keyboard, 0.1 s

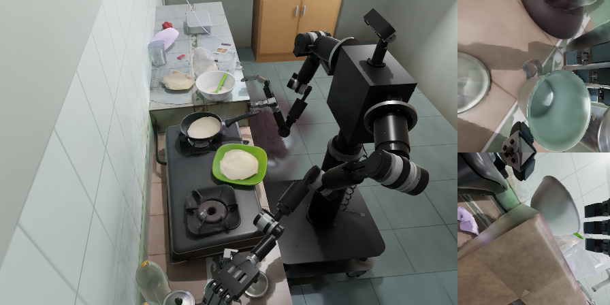R 109 1079 1521, -93 37 -8, 20 28 -94, 114, tips -112 -40 144, -161 -173 131, -136 -195 131, -109 -214 123. L -25 1205 477, -2 100 2, -10 2 -99, 70, tips -105 40 145, -144 153 124, -109 162 127, -73 167 128. Camera 1310, 0 71 71, 100 0 0

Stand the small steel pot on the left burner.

L> d2 r3 s1 x2
